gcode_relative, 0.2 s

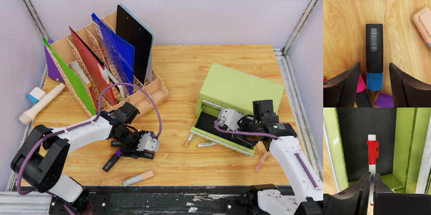R 240 -276 103, 45 28 -85, 86 -39 33, 9. L 195 107 31, -12 -54 -84, -97 24 -2, 44. Camera -167 7 972, 51 1 -86, 2 -100 -1

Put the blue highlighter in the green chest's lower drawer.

T1 G91 G1 X2.7 Y-1.5 Z-12.5 A0.3 B0.2 C0.4 S0.0
T2 G91 G1 X0.4 Y-2.2 Z-6.0 A0.8 B1.5 C-0.1 S44.4
